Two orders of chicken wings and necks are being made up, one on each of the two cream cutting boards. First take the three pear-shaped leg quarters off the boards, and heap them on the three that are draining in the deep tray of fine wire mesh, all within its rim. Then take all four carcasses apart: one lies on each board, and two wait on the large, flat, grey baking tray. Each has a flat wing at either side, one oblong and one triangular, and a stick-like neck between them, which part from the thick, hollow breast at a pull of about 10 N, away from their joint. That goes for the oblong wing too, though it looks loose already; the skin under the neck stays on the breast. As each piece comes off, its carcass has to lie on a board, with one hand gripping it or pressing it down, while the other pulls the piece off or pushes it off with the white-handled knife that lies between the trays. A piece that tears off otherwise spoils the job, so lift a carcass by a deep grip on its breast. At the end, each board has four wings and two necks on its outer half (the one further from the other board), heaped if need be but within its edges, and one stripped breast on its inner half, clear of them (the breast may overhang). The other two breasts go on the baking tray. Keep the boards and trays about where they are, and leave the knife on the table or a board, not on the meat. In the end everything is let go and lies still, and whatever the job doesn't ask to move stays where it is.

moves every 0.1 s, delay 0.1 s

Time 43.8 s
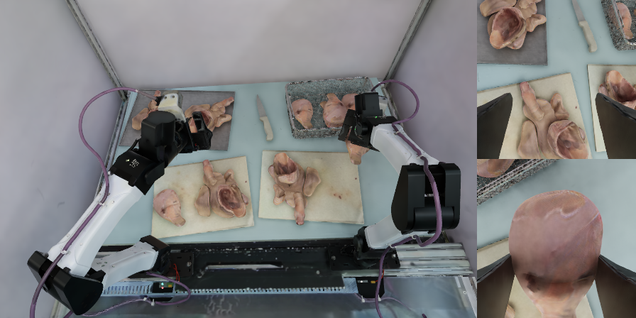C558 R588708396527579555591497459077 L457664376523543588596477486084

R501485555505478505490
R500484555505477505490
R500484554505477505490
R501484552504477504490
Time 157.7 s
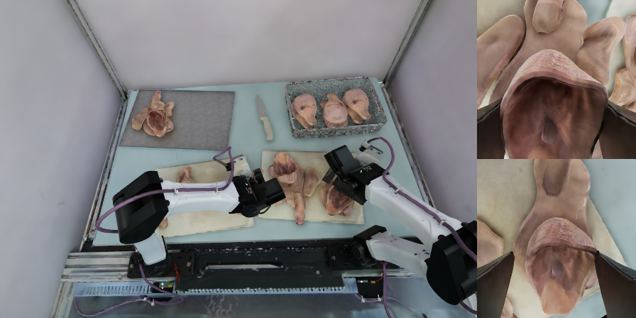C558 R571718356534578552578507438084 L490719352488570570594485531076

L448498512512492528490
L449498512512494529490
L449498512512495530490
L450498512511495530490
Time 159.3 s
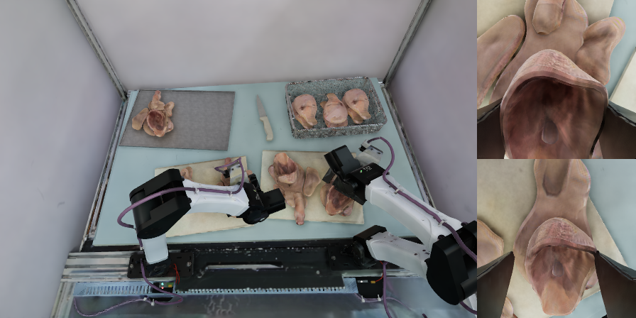C558 R571718356534578552578507438084 L483726355472561574592495538076

L477517494498501512490
L476518491496501512490
L476520488494501512490
L475521486493501512490
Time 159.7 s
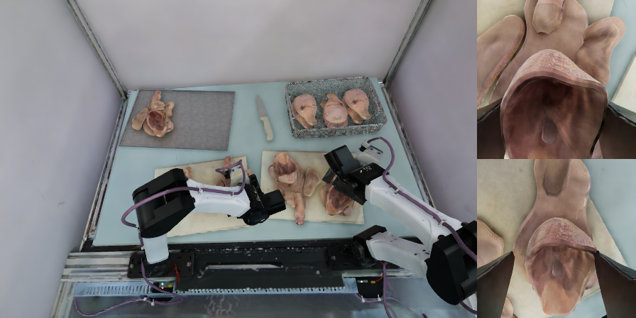C558 R571718356534578552578507438084 L483727356472559576592495538076

L475520486493501512490
L475520486493501512490
L475519486493501512490
L475519486493501512490
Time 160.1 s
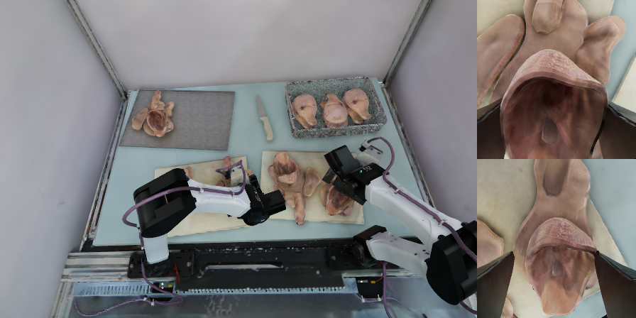C558 R571718356534578552578507438084 L483728356472559576592495538076

L475518486493501512490
L475518486493501512490
L475517486493501511490
L477516487492500510490
L480515487492500509490
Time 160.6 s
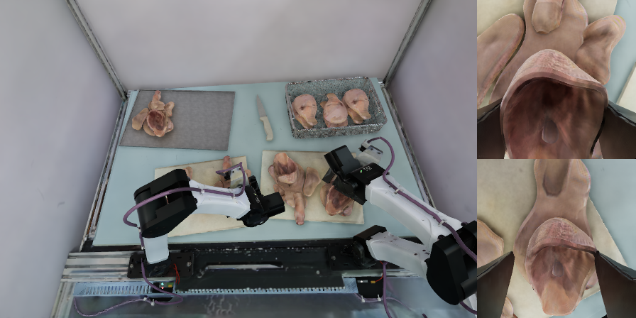C558 R571718356534578552578507438084 L482728356471556577593497537076

L483514488492500507490
L485514488492499506490
L486514488492499506490
L487513488492499506490
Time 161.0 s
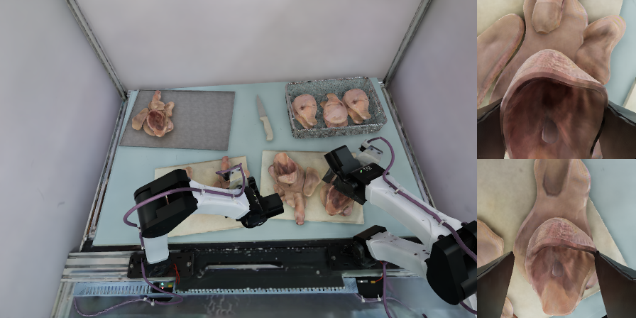C558 R571718356534578552578507438084 L481729356470556577593498537076

L487513489492499506490
L487513489492499505490
L487513489492499505490
L488512489492499505514
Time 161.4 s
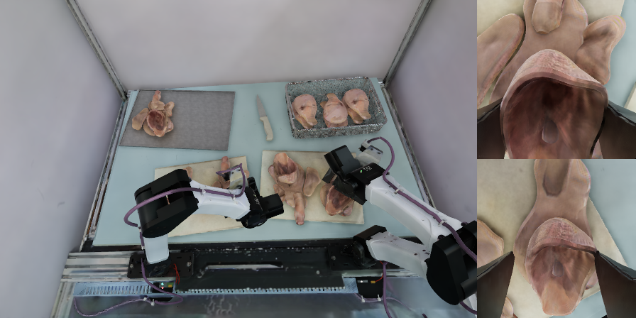C558 R571718356534578552578507438084 L480729356470556577593499537076

L488512489492499505509
L488512489492499505508
L488512489492499504500
L488512489492499504500
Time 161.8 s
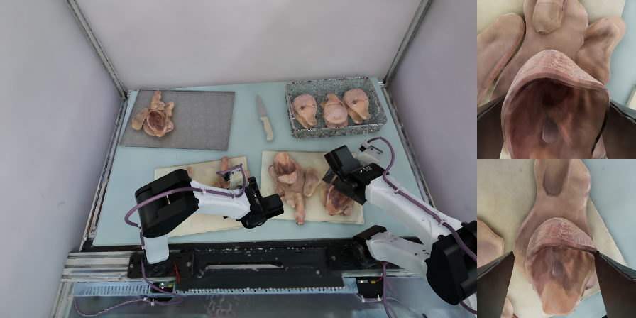C558 R571718356534578552578507438084 L480729356470556577593499537083

L488511489492499504500
L489511489492499504500
L497504494495501505500
L506496500498502505500
L506495500492502503500
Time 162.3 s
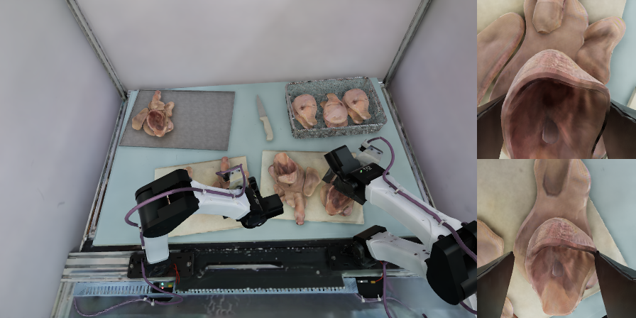C558 R571718356534578552578507438084 L480729356469556577593500537084

L505494499487502500500
L505493498482501495500
L505491498479501493500
L506489497478502491500
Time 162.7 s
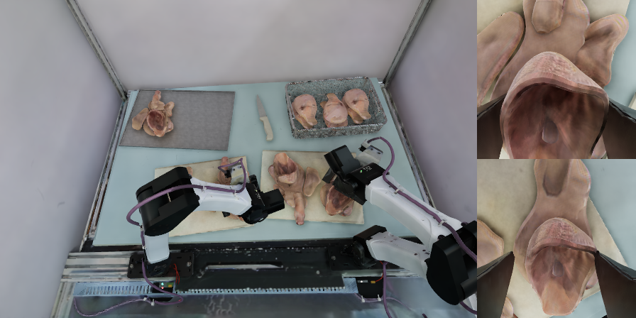C558 R571718356534578552578507438084 L480729356468562572592504538084

L507488496478503491500
L504470498484503493500
L502452502490503495500
L502453502495503497500
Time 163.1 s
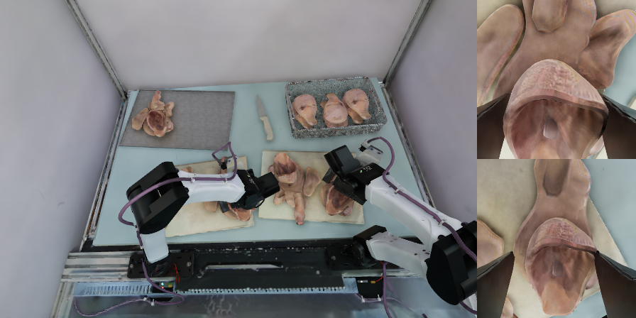C558 R571718356534578552578507438084 L480727356471577557592506539084

L502462501498503497500
L502478499498503498500
L503487498498503498500
L503487499498503498500
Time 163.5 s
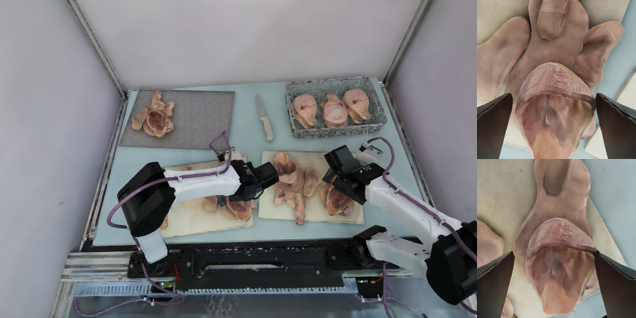C558 R571718356534578552578507438084 L479720357472577557592505539084

L503487499498503498500
L503487499499502498500
L503489499
L502492500
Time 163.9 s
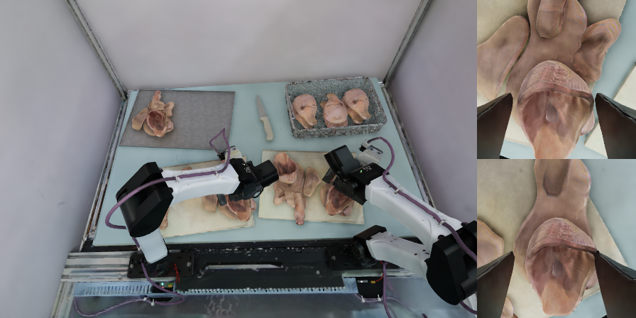C558 R571718356534578552578507438084 L480718356474578556593505537084

L502496501
L503500502
L504502503
L504502503
